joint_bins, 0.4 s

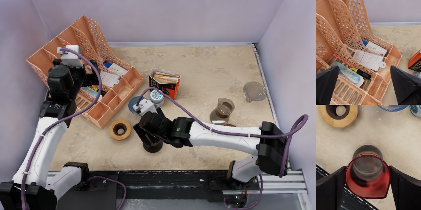R joints 70 86 62 -29 20 23, 170 29 138, 52 42 -75, 64 -77 1, 72. L joints -6 58 53 -8 -1 -3, 360 273 294, 97 -7 -24, -6 -100 4, 91. Camera -165 6 966, 48 0 -88, 0 -100 0

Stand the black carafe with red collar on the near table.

127 129 129 127 128 127 255 128 128 128 128 128 128 255
